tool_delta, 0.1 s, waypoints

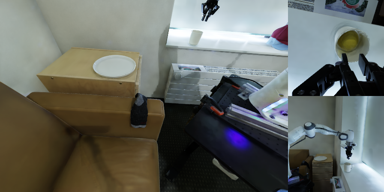R 475 163 997, -8 100 -2, -99 -8 -13, 27. Camera 423, 4 72 69, 100 -6 0

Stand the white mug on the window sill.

R496500501502500500499
